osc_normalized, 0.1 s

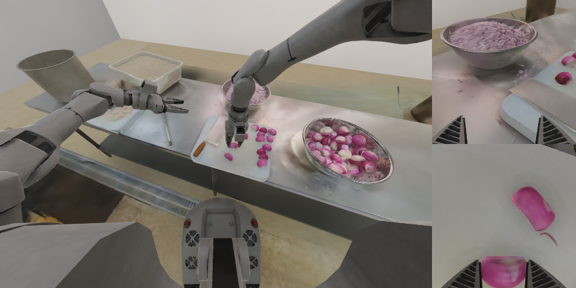R 458 -65 51, 0 -1 -100, -2 100 -1, 45. L 637 204 158, 38 -80 -47, -91 -42 0, 75. Base. Head 0 54. Camera 50 26 626, 58 0 -81, 0 -100 -1

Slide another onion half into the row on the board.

[0.004, 0.009, -0.005, 0.009, -0.003, -0.011, -0.03, 0.000, 0.000, 0.000, 0.000, 0.000, 0.000, -0.25, 0.000, 0.000, 0.000, 0.000, 0.000]
